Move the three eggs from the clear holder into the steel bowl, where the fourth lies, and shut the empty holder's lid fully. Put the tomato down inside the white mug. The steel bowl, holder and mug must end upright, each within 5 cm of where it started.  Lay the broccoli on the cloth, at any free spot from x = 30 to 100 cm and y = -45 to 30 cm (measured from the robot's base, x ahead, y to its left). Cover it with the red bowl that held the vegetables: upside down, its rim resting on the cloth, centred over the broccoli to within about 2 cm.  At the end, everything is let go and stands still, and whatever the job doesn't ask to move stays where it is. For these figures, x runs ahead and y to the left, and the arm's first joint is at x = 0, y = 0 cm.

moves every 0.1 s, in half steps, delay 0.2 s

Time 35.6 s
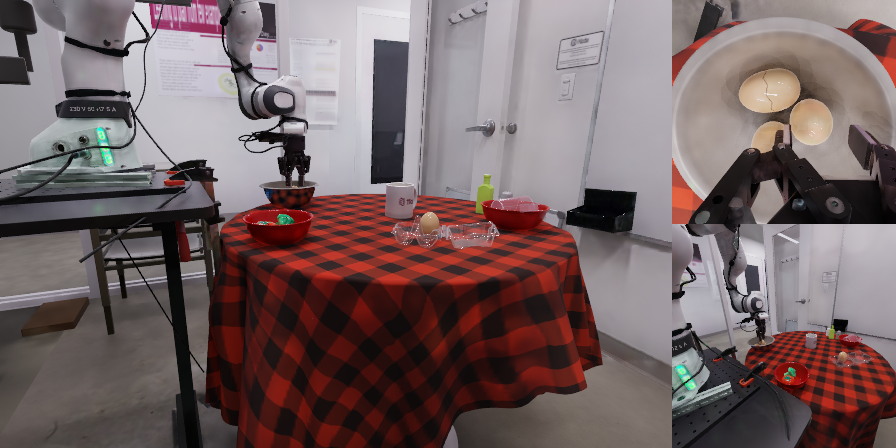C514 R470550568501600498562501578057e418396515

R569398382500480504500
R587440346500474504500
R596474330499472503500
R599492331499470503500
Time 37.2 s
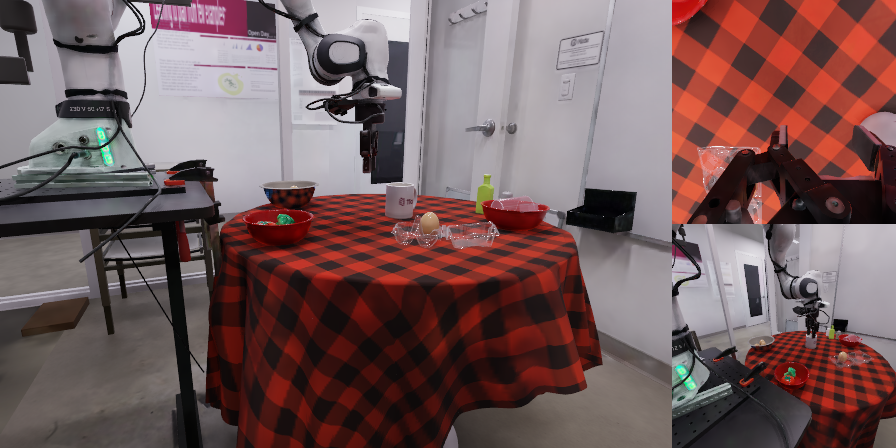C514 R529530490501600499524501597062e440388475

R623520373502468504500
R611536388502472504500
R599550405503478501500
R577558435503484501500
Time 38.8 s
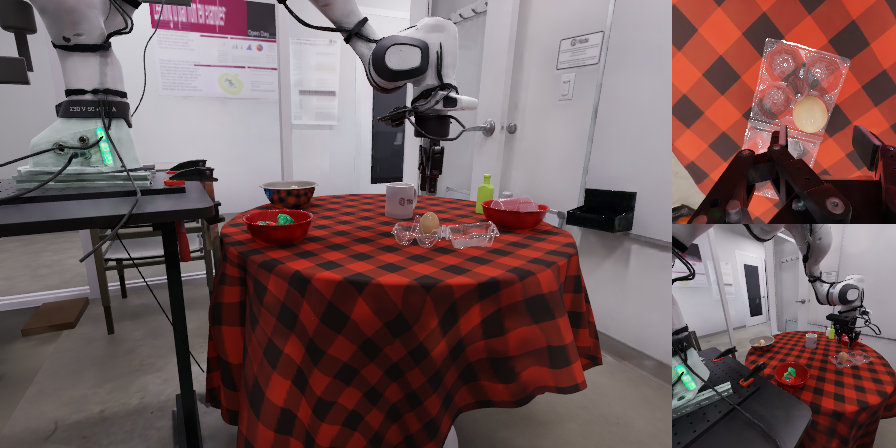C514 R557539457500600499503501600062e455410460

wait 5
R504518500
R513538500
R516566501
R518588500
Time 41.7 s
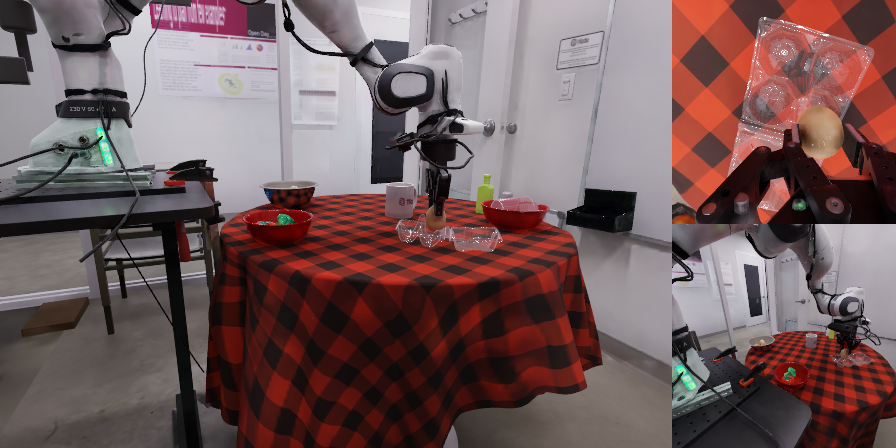C514 R562548457503600500502500600042e458421459

R367388608500506509490
R340430631498506510490
R326464638497508508490
R325480636497508506490
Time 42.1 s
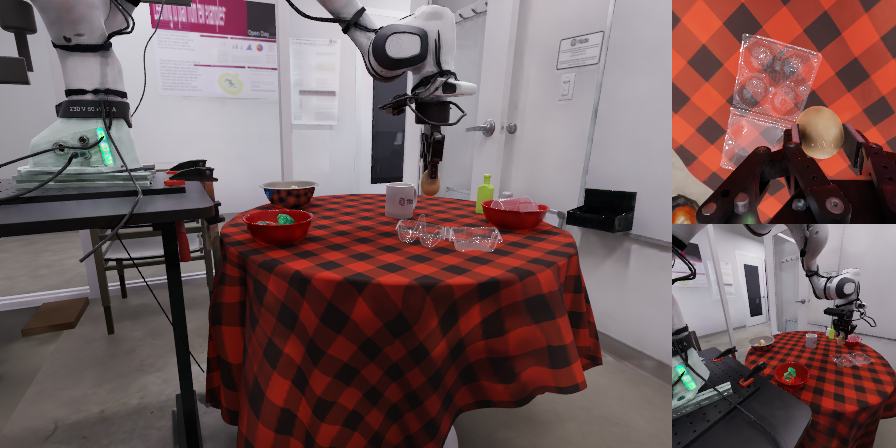C514 R557530468503600501503499600042e453405463

R328484628497508504490
R332478624496508502490
R337474619496510502490
R340472617496510502490
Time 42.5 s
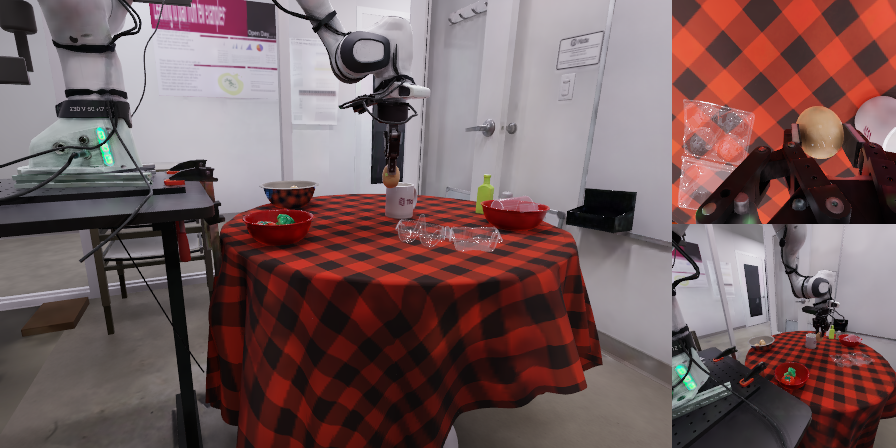C514 R538530492500600501505499600042e445394473

R345472617496510502490
R346472616496508500490
R350474614497508499490
R352476614497508499490
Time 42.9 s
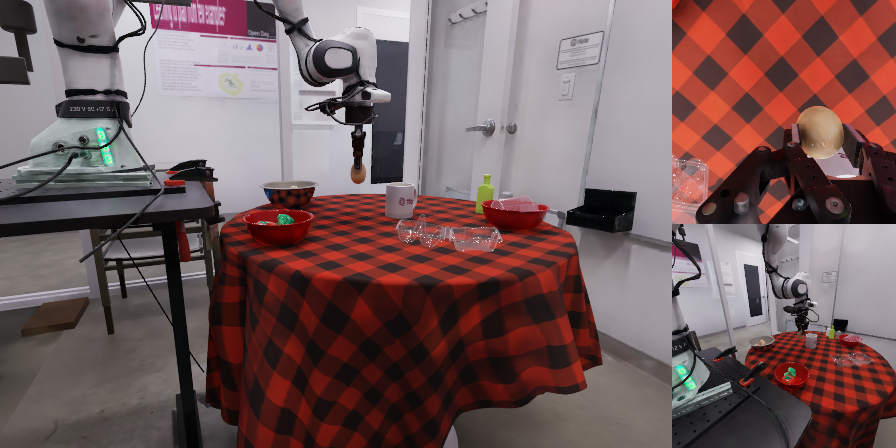C514 R518531513500600501508499600042e437387481

R355476612497510499490
R357476611496510500490
R364478607496508500490
R371478603497508499490
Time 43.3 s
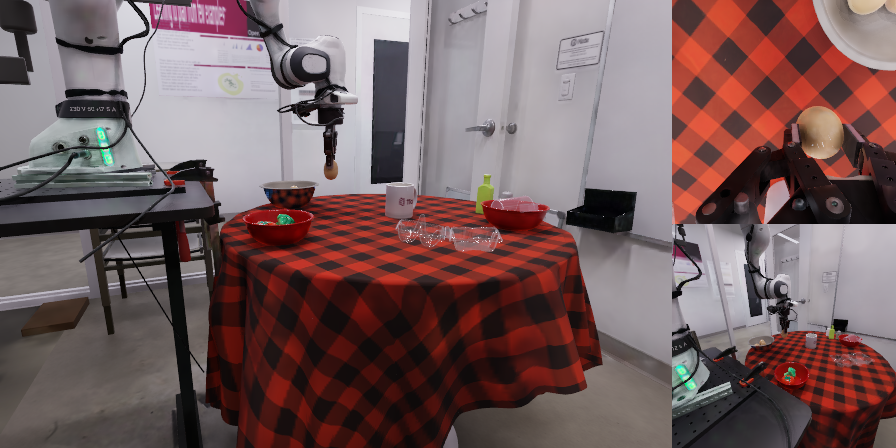C514 R498530535499600501511499599042e429383490

R391480584497508499490
R408480566496508497490
R435480536496506497490
R456480514496506497490
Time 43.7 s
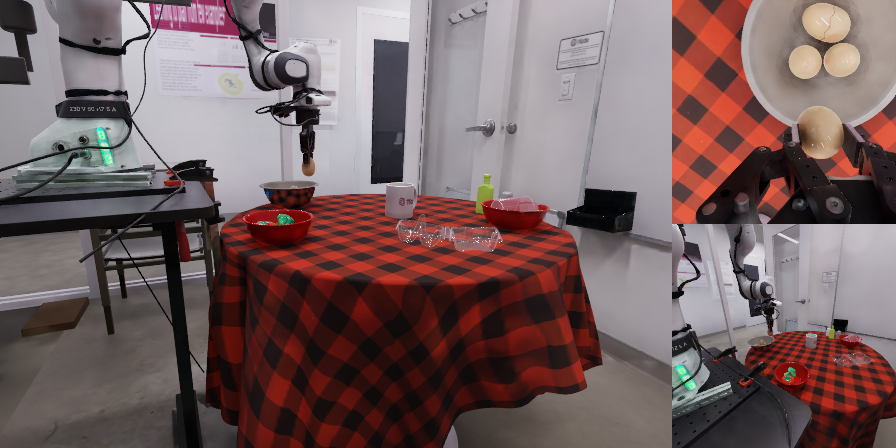C514 R481530555499600501513499599042e422382498

R475480495497504499490
R486480482
R491480478
R491480478
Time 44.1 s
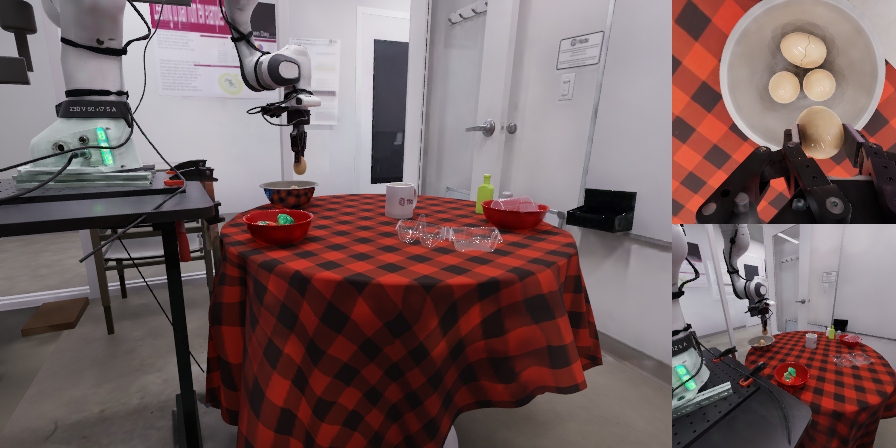C514 R475530561499600501515499599042e419382500

R491480478
R491480478
R492482480
R493486481
R494490488
R495496494
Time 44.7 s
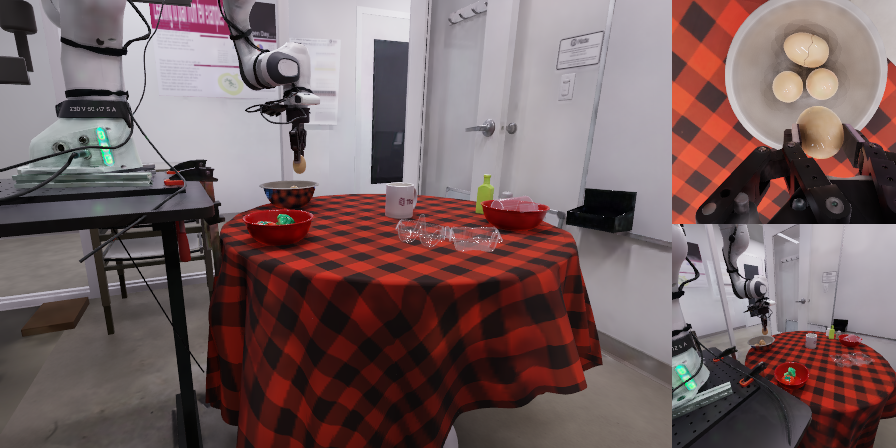C514 R474529559500600501516499599042e418381500

hold
R499504503
R500504504
R502504504
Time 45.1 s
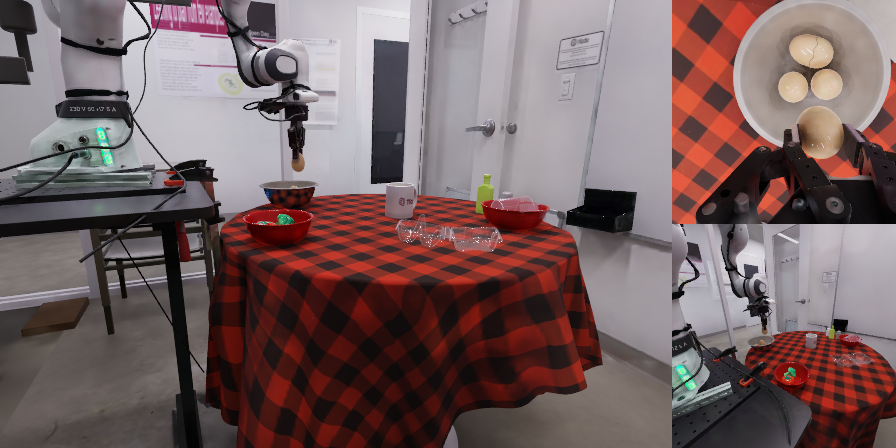C514 R474527558500600501516499599042e417379498

R502504504
R504504503
R504504503
R505504504
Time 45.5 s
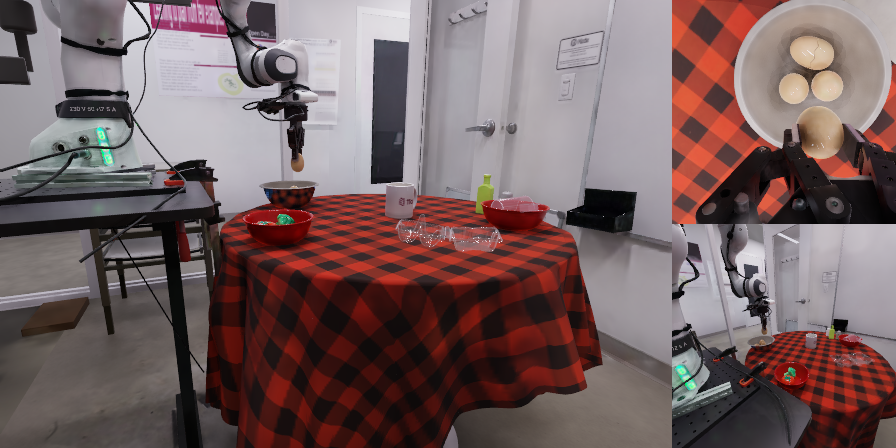C514 R473527558500600500516500599042e417379499

R505504504
R505504504
R505504504
R502504504
R501504502
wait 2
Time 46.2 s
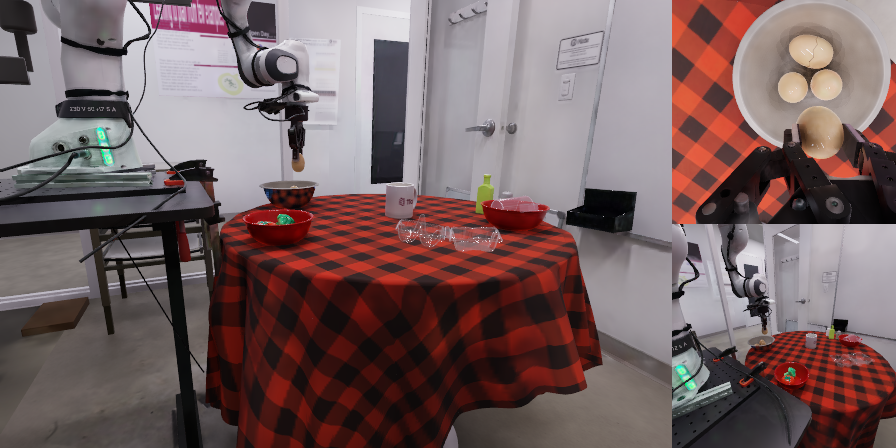C514 R474528558500600500516500599042e417379499

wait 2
R480510488
R459524478
R427544459
R402560447
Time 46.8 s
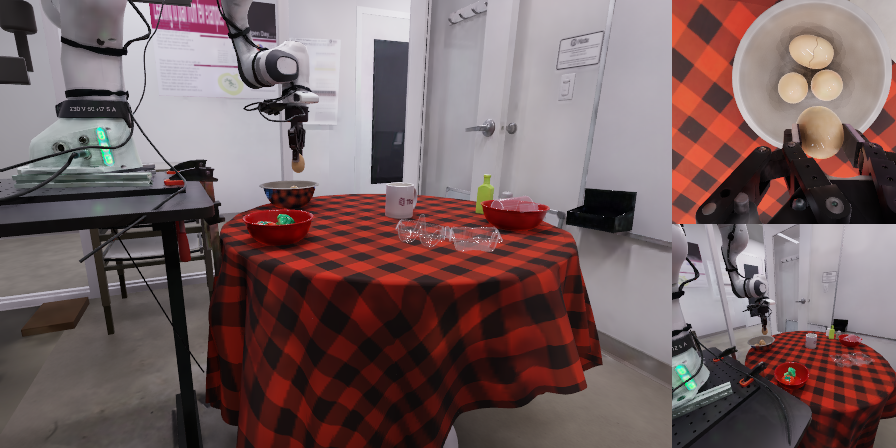C514 R473528558499600500516500599042e417380499

R411578450
R426586457
R457578473
R480568488
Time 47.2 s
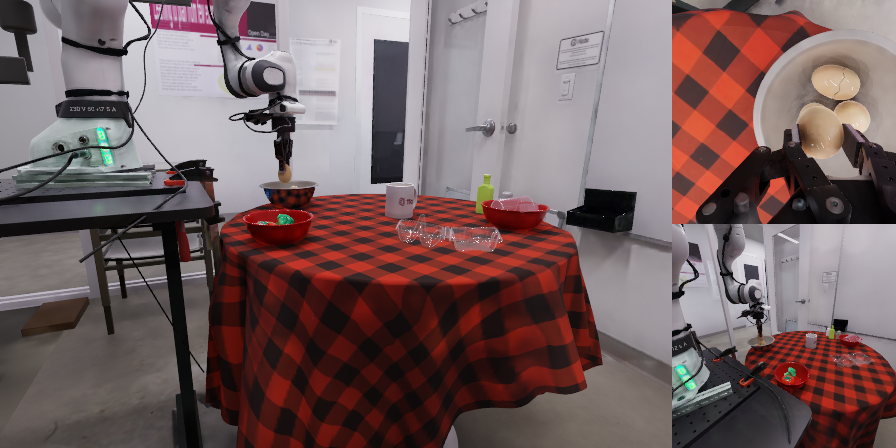C514 R462538552499600498515502599042e416381501

R492550497
R497536504
R502520508504502498514
R503510510504502498514
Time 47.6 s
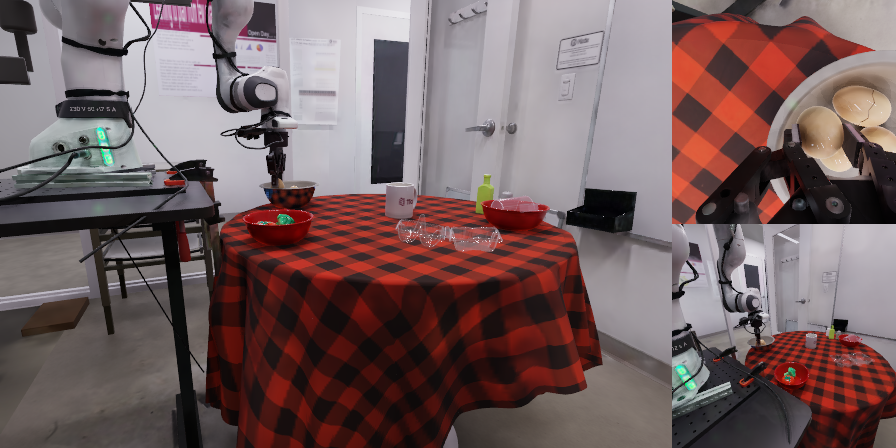C514 R457548548499600498515502599042e419386505

R502502508504502498514
R498502505504502498508
R498476501
R500450500
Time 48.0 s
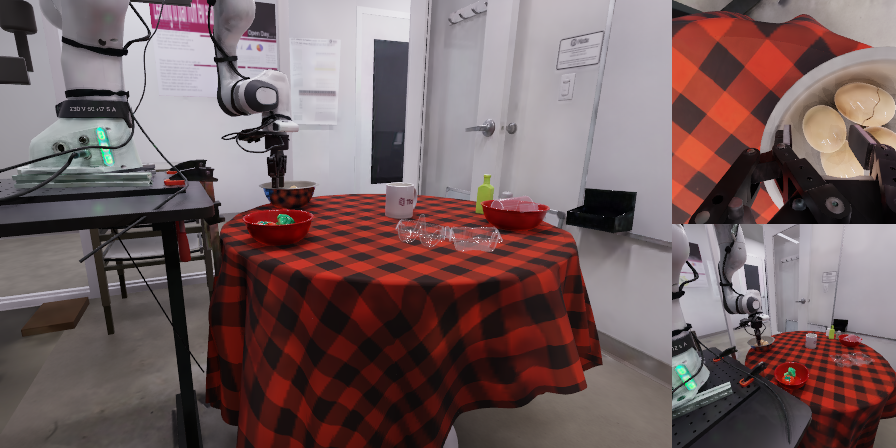C514 R458550549499600498515502599056e420387506

R521412480503502496482
R540376456503504496482
R571388411500504496485
R594412378498504496495
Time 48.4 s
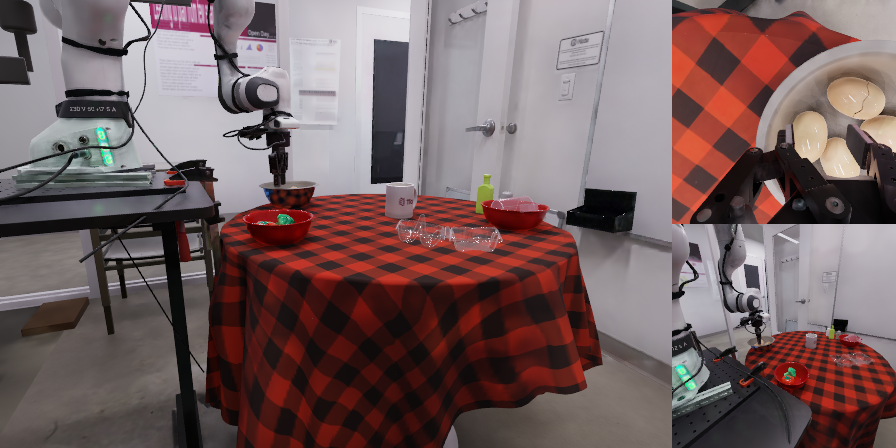C514 R460545550500600499516500599048e419385504

R607446356498502496500
R614474348498500496500
R615488352498500496500
R615492361498498496500
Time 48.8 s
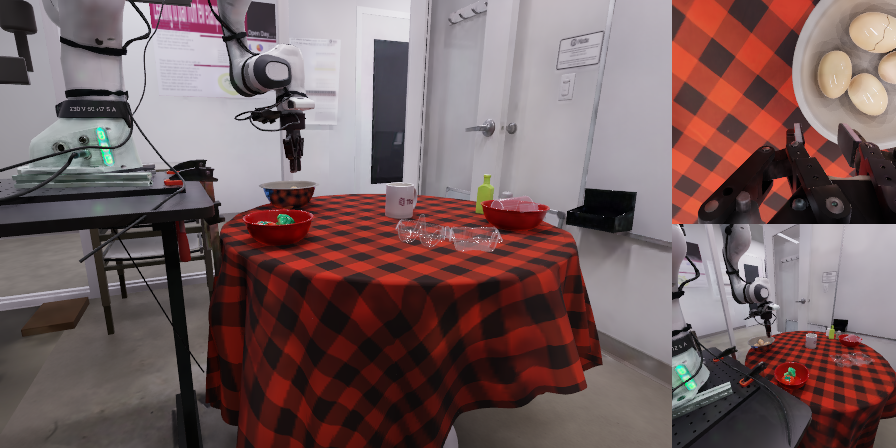C514 R476534535504600499521500598038e419378494

R620492372499498494500
R626494378499498494500
R630498378499498494500
R632502377499498494500
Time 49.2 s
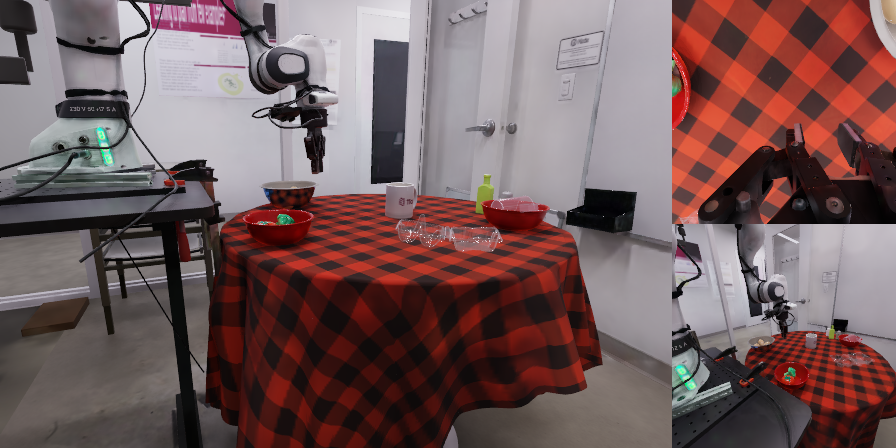C514 R494532514506600498523501597038e426378486

R634506376500500496500
R634506376498500496500
R635508378498500496500
R636508380498500496500
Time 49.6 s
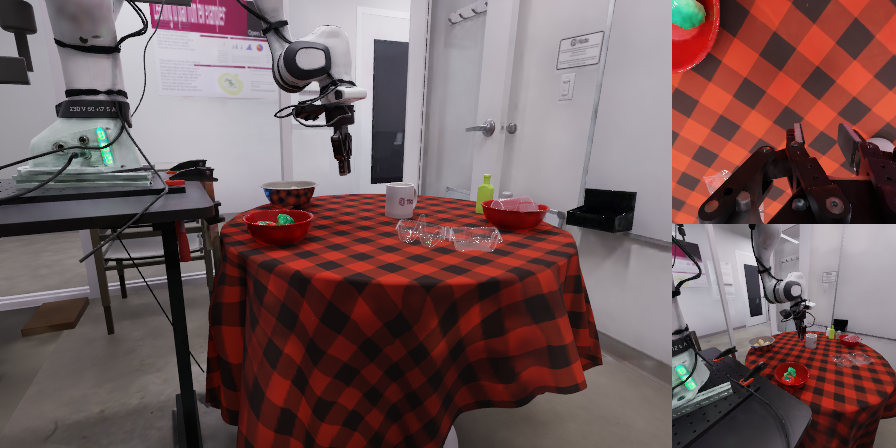C514 R514532494510599497526500597038e433382479

R636508380500498496500
R637510379500500496500
R637512381500500496500
R637514386503500496500
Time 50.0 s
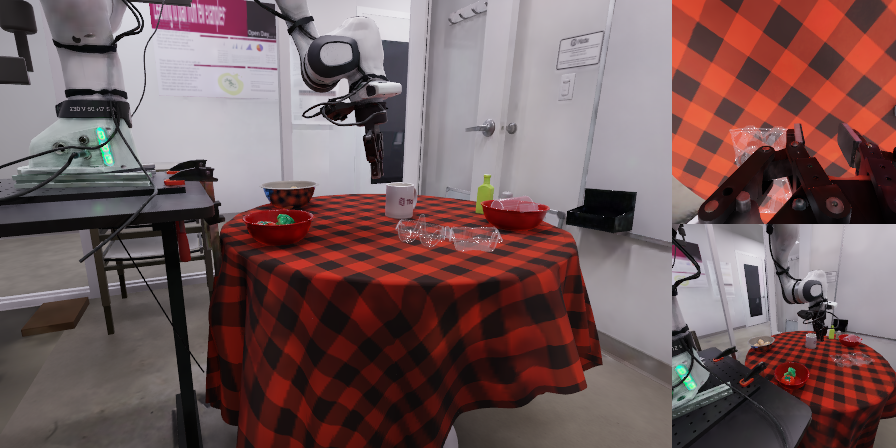C514 R533531475514599495528501596038e441388471

R622526405
R609536418504498498500
R584542445
R564544467
